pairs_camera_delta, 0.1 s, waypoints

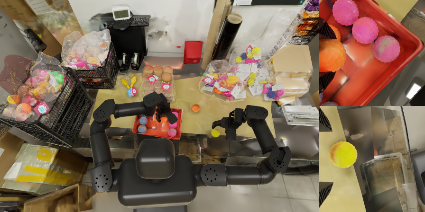R 407 162 1168, -15 43 89, -95 -32 -1, 82. L 24 88 1200, 1 49 87, -84 48 -26, 47. Camera 1198, -1 -49 -87

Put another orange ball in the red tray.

R: position x=+0 y=+2 z=+2 rotation rx=-0.3 ry=-0.1 rz=-0.4 grip=+1 | L: position x=+2 y=+0 z=+1 rotation rx=+0.3 ry=+0.0 rz=+0.4 grip=-43
